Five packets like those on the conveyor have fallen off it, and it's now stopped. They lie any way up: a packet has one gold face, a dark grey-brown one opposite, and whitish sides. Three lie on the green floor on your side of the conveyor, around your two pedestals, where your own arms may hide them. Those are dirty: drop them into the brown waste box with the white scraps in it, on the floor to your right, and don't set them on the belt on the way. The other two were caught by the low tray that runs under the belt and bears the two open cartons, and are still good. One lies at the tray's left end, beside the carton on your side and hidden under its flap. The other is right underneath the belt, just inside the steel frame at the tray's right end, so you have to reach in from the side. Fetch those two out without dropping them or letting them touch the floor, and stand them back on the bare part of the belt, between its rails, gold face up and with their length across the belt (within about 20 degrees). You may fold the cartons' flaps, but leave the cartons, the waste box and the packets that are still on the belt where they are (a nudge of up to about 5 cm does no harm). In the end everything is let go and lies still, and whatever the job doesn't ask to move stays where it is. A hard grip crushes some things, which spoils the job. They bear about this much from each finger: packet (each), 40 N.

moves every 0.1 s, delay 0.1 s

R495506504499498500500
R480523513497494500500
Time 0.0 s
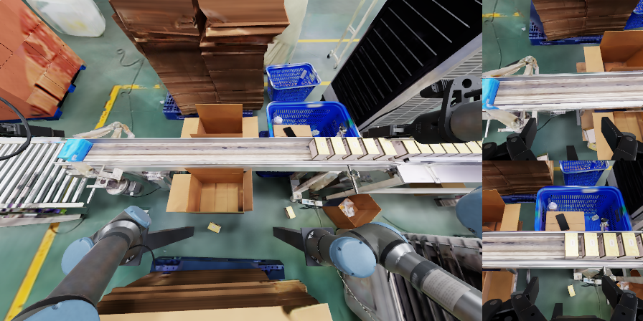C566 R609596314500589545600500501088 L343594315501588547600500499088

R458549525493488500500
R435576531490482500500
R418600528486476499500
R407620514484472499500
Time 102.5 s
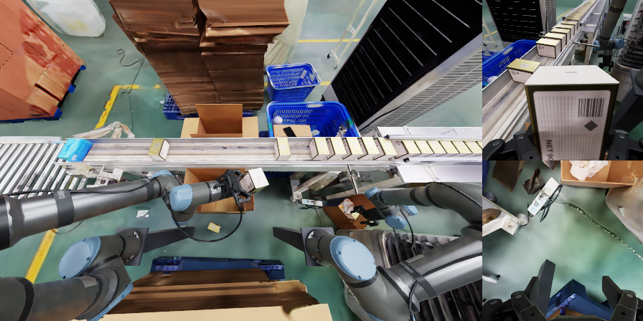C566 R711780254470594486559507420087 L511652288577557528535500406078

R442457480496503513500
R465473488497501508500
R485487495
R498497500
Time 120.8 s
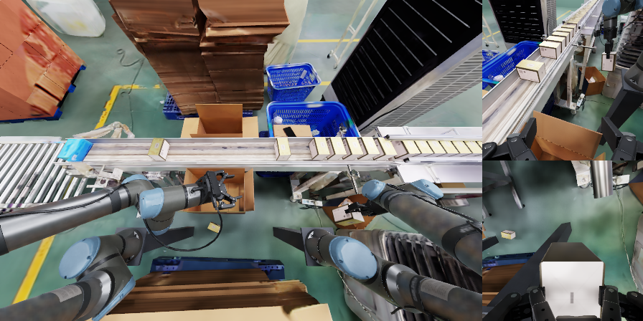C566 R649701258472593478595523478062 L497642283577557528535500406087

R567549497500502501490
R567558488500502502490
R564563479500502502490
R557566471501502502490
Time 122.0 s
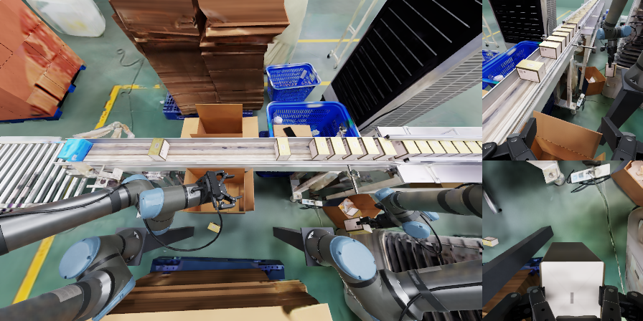C566 R692746242466592480592528472062 L497642283577557528535500406087

hold
R507504503500500499490
R524515510501501495490
R548532519501502490490
R570550526502504485490
R587564531503505482490
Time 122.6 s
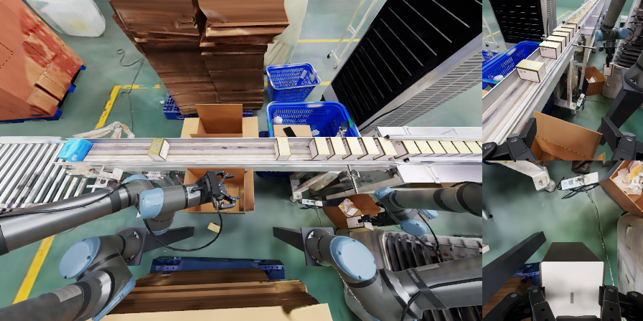C566 R700751245471594481593523472062 L497642283577557528535500406087

R596576532504507479490
R599583530505508476490
R595587525505510475490
R587587519506510475490
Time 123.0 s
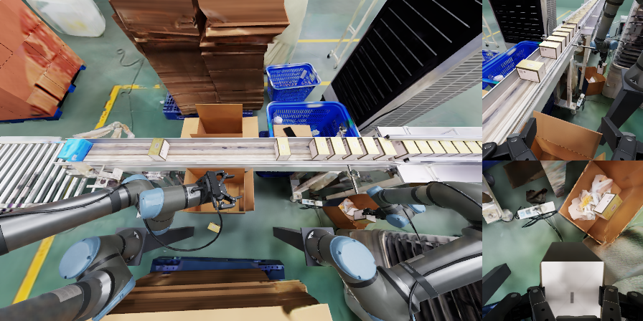C566 R733776257495599487594500465062 L497642283577557528535500406087

R576583512506510476490
R561576505506510477490
R547566499506509479490
R533554496505508483490
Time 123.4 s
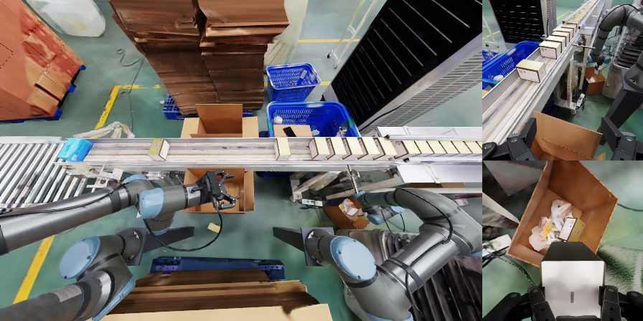C566 R765809263528596494583473451062 L497642283577557528535500406087

R521540494504506487490
R511524496503504492490
R503511497501502496490
R500503499
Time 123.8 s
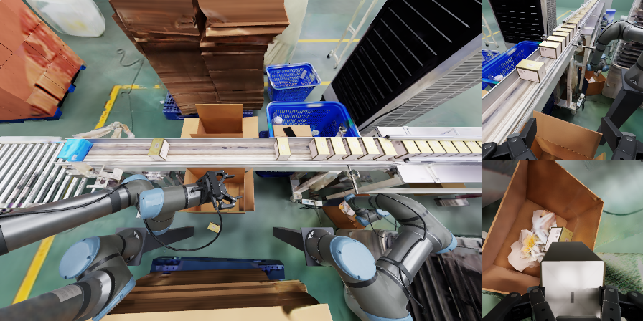C566 R772822261542591497575464444062 L497642283577557528535500406087

hold
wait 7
L503504498
L512513492500500502500
L524528481501501503500
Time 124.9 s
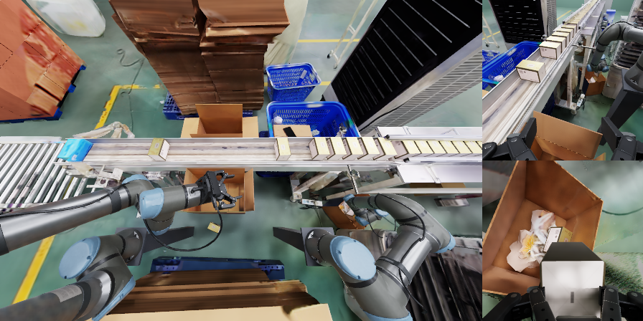C566 R772823261542591496574463444062 L497642282577557529535500406087

L536543468502501505500
L543556455503501505500
L547567441503501505500
L544575428504501504500
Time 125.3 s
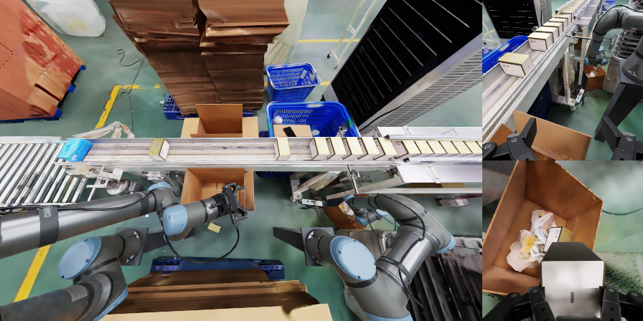C566 R772823261542591496574463444062 L510657270574561530534505406087

L537581416505501503500
L526583408506501502500
L514582405507501501500
L501577408507501500500
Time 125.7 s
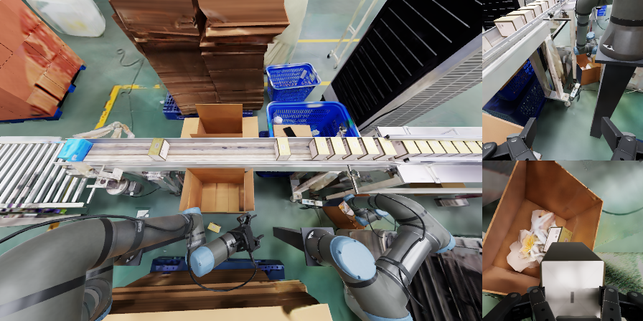C566 R772823261542591496574463444062 L522685241572561533533512406087

L491569417506501499500
L484559430505501499500
L483545447504501498500
L487528467
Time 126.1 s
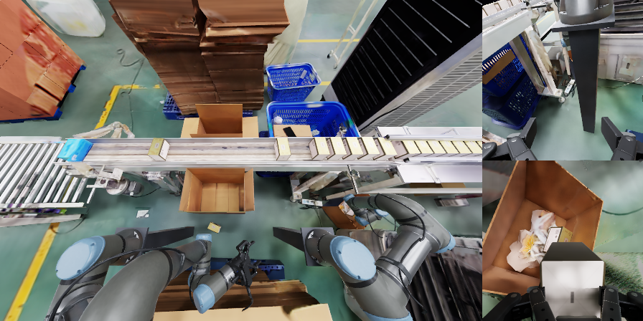C566 R772823261542591496574463444062 L520709212573557537532519407087

L494514485
L498505496
L500503499
L499502499
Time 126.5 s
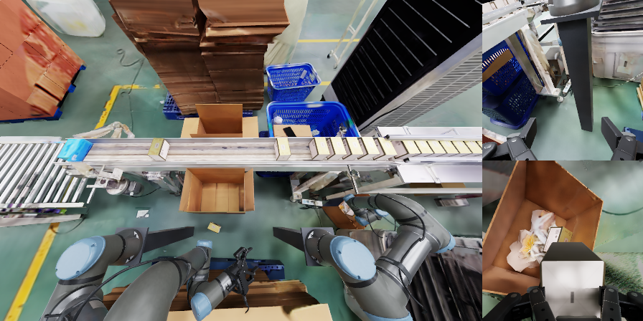C566 R772823261542591496574463444062 L518713206574556537532519407087

L499503499
L499503499
L499502499
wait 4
L501505501500500501500
L502519505502500504500
L504541510503501508500
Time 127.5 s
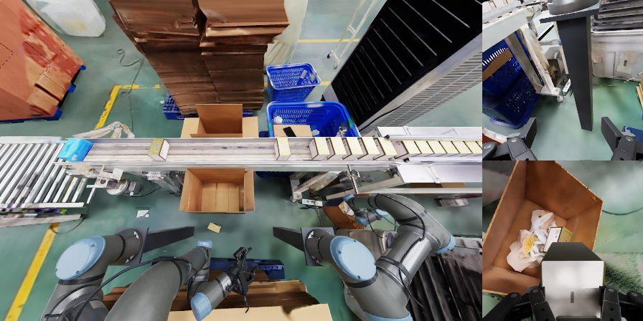C566 R772823261542591496574463444062 L517714206574556537532520407087

L504564517505502513500
L502585522506502516500
L496603526507503520500
L487619529507503523500
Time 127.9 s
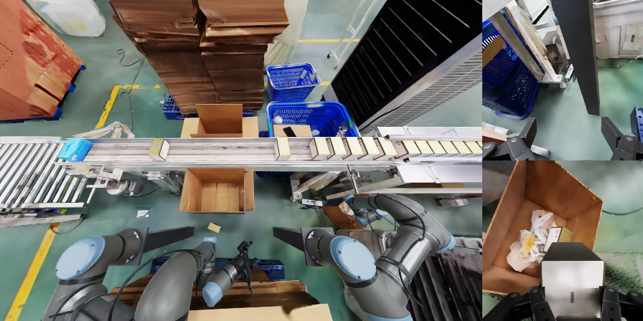C566 R772823261542591496574463444062 L519734211566564539527528408087

L476631532507505526500
L463640532506505527500
L449644532505506528500
L463593520502504518500
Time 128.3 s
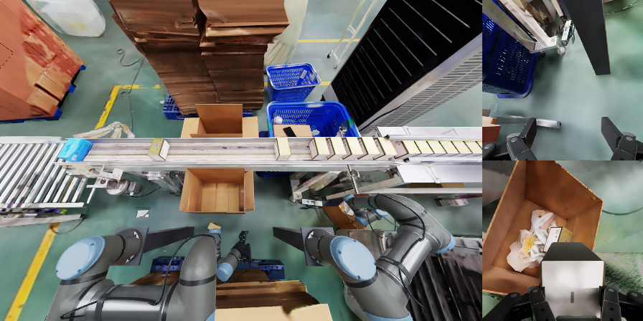C566 R772823261542591496574463444062 L509786223544579542508543410087

L453592518502505519500
L438602517501505521500
L445590515501504519500
L439584511499504518500
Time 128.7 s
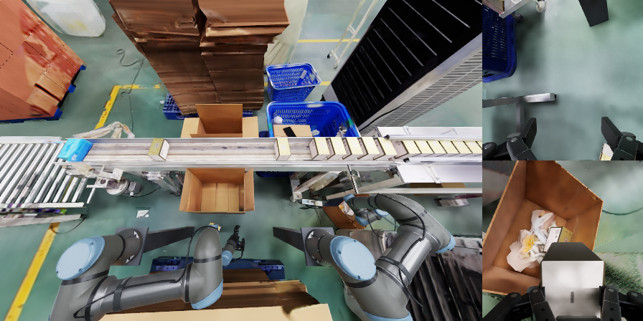C566 R772823261542591496574463444062 L489824230524587542490545411087

L426588508498505520500
L435578508499505517500
L432569504498504516500
L425568501497505517500
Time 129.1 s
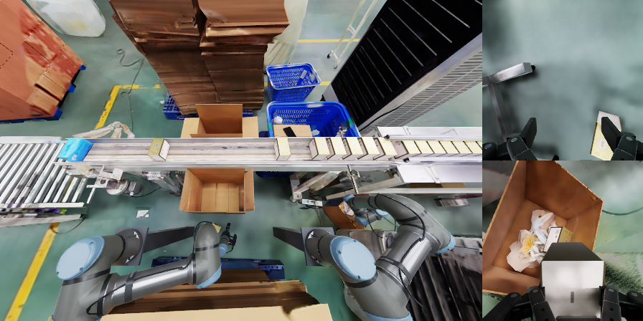C566 R772823261542591496574463444062 L467852232507591540476540412087

L399585498496506522500
L408568494496505519500
L422553493496504515500
L441537493496503511500
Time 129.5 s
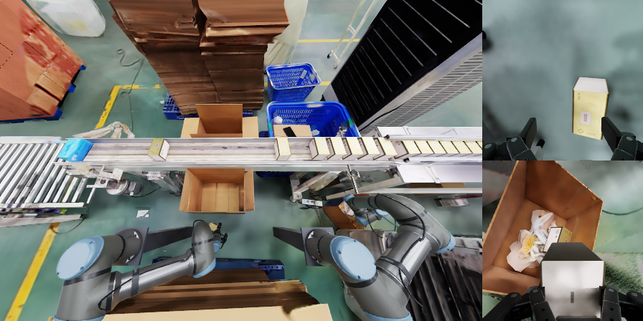C566 R772823261542591496574463444062 L439875231490593536463530412087

L464522495497502507500
L484509498499500503500
L496503500
hold
